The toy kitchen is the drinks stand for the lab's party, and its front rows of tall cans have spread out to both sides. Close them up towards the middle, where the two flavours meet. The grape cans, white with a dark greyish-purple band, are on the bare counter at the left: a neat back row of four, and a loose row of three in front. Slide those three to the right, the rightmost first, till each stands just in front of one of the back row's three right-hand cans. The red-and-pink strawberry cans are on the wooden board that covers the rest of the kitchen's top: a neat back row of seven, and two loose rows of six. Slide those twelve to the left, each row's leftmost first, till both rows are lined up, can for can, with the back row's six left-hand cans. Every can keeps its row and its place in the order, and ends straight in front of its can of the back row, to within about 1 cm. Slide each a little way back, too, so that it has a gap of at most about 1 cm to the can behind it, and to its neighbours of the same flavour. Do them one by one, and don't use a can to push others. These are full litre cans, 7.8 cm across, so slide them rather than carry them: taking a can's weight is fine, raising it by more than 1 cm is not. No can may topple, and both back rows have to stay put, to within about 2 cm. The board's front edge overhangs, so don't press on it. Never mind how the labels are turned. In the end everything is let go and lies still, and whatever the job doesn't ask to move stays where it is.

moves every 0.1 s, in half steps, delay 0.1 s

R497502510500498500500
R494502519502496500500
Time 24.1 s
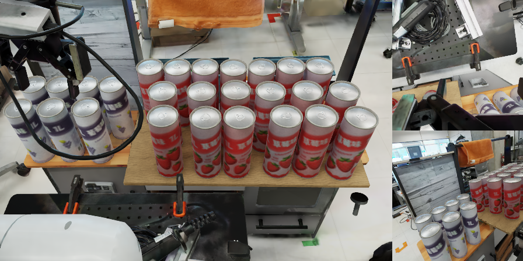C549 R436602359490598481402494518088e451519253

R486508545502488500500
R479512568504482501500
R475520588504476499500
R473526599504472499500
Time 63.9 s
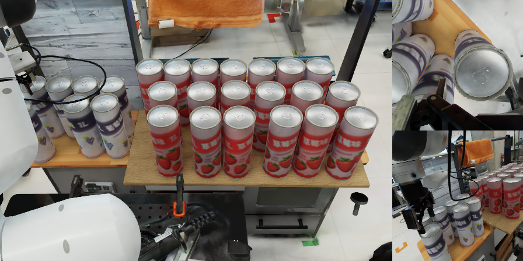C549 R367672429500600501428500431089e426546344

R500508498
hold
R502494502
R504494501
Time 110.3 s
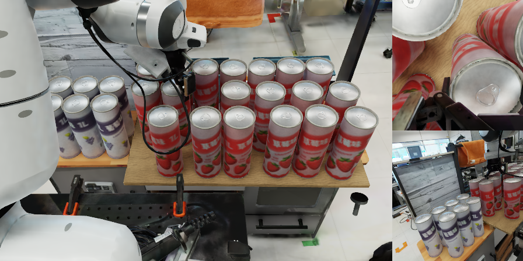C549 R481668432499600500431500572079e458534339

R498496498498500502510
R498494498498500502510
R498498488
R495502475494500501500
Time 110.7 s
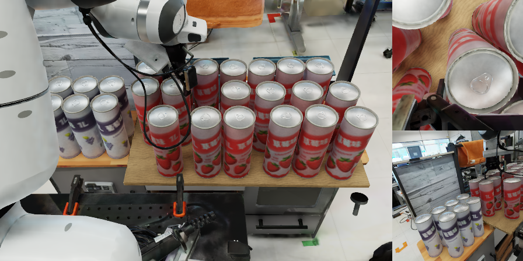C549 R481665436500600502431498572089e458533339

R493500473494500501500
R493490473494500501500
R493478473494500501500
R494472471492500501500
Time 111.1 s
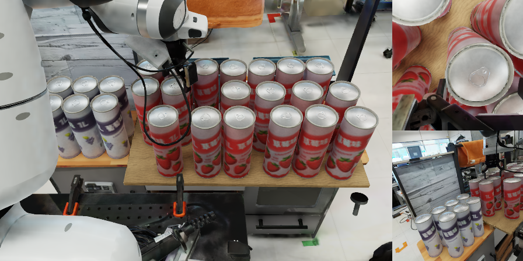C549 R482662436499600503431497572089e458532337

R494470469492500501500
R510480465490500501500
R527490463490500501500
R557508461490500499500
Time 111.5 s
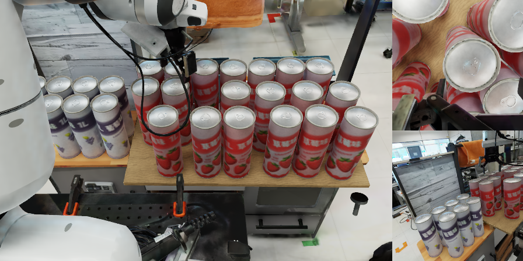C549 R482654436498600504431496572089e458529334

R580522458490500499500
R568530460490498499500
R571536461490496499500
R573538465490496501500
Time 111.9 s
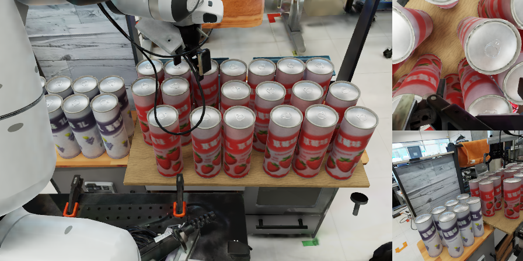C549 R492652434499600504433497574089e461529332

R567540468490494501500
R577544467490494501500
R580548470490494501500
R568548472492496501500
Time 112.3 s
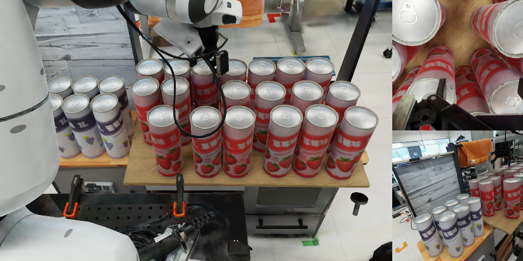C549 R503652432500600503432498574089e464529333

R562548474492496503500
R553548477492496503500
R545546479492496503500
R531544482491496505500
